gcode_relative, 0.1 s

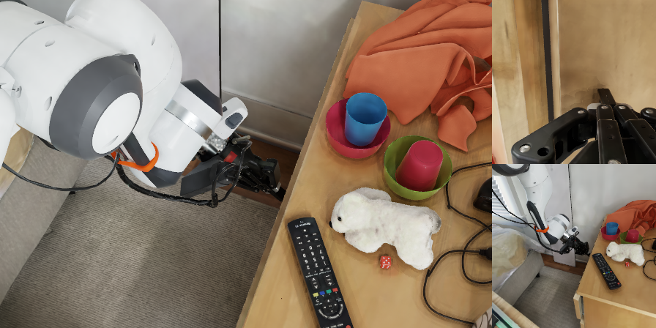R 598 -170 -87, 14 -75 -65, -12 64 -76, 1. Camera 61 -418 948, 46 28 -84, 52 -85 0

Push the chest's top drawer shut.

G91 G1 X0.5 Y-1.8 Z0.0 A0.0 B0.0 C0.0 S0.2
